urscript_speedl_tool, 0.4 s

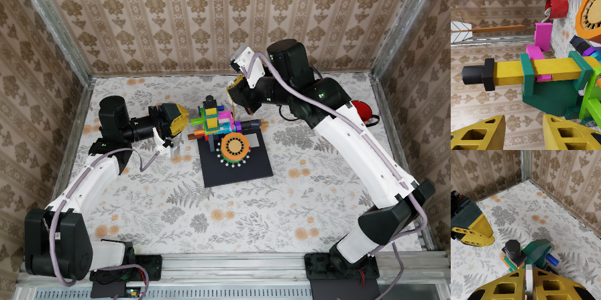R 3 579 500, -72 49 49, 57 0 82, 3. L -125 686 499, 90 15 41, -14 99 -6, 26. Camera 965, -2 87 50, 100 2 0

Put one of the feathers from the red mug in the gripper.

speedl(in_tool([-0.003, -0.006, -0.005, 0.02, 0.13, -0.06]), a=5) # right
rq_move(255) # right
speedl(in_tool([0.000, 0.000, 0.000, 0.00, 0.00, 0.00]), a=5) # left
rq_move(183) # left
